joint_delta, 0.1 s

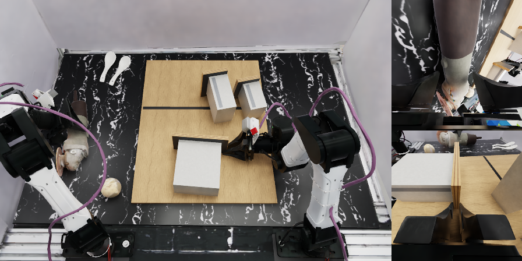R joints 16 118 32 64 -70 -19, 299 -73 28, 8 99 -13, 100 -8 0, 13. L joints 35 120 87 -57 38 18, 347 435 43, 36 -50 -79, 19 -79 58, 90. Camera -185 28 953, 51 0 -86, 0 -100 0

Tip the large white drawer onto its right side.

R500500500500500500487 L498513504527547508499
